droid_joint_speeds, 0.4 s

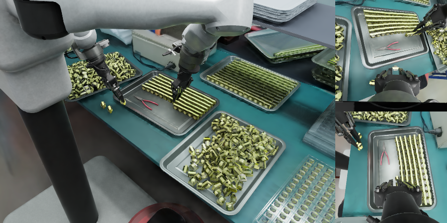R joints 26 44 -93 90 42 -26 -40, 441 -151 62, -4 27 -96, 100 1 -4, 17. L joints 16 -42 61 -117 -114 18 -46, 287 1 63, 18 -44 -88, -22 -89 40, 24. Camera -222 -745 764, 55 53 -65, 69 -72 0

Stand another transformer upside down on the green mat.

[0.06, 0.26, -0.24, -0.08, 0.09, -0.10, 0.16, 0.81, 0.07, -0.57, 0.27, 0.04, 0.29, 0.09, -1.09, 0.78]
